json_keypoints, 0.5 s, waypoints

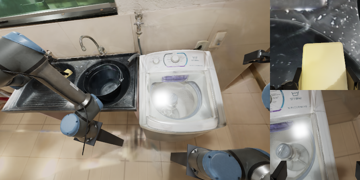R 378 -430 421, 48 1 -88, 2 -100 0, 88. L 419 796 54, 36 -21 -91, -35 -93 7, 57. Camera -25 -95 819, 44 23 -87, 25 -96 -13
{"right": {"points": [319.9, -431.6, 526.5, 376.6, -376.6, 421.3, 379.0, -484.2, 421.4]}, "left": {"points": [375.6, 820.8, 163.2, 405.8, 760.0, 57.1, 432.8, 831.5, 51.5]}}

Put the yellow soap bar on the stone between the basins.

{"left": {"points": [496.4, 782.9, 171.1, 540.6, 739.5, 66.7, 556.9, 772.8, 66.3]}}
